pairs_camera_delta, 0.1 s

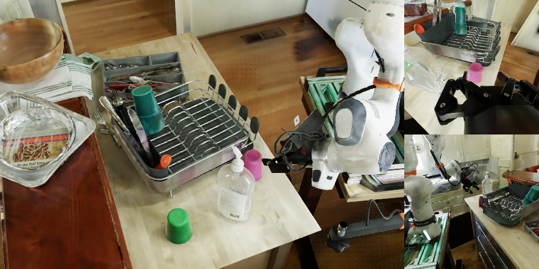R 202 52 1176, -62 1 79, 66 -54 52, 84. Camera 1035, 0 -67 -74

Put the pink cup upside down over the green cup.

position x=-6 y=+15 z=+11 rotation rx=-0.6 ry=+0.7 rz=+0.0 grip=+1
